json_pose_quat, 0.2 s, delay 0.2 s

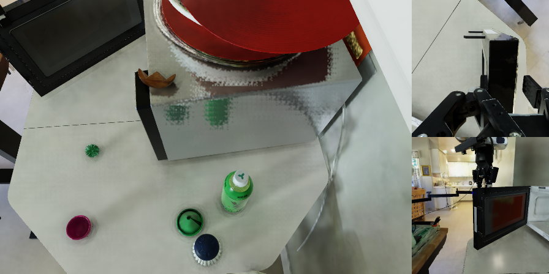R 371 62 289, -2 -1 -100, -65 76 1, 44. Camera 846 -511 743, 1 45 -89, 100 -3 0
{"arm": {"position": [0.371, 0.062, 0.289], "rotation": [0.011, 0.344, -0.939, -0.001], "gripper": 0.044}}

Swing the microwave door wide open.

{"arm": {"position": [0.328, 0.113, 0.289], "rotation": [0.001, 0.259, -0.966, -0.001]}}
